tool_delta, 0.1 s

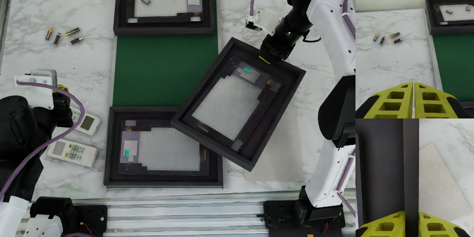R 214 732 403, -24 97 -3, 53 16 83, 11. L -287 652 280, 6 48 88, 100 1 -8, 0. Camera 856, -2 95 30, 100 3 0

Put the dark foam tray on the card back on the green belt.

R519500481485510522489 L500500500
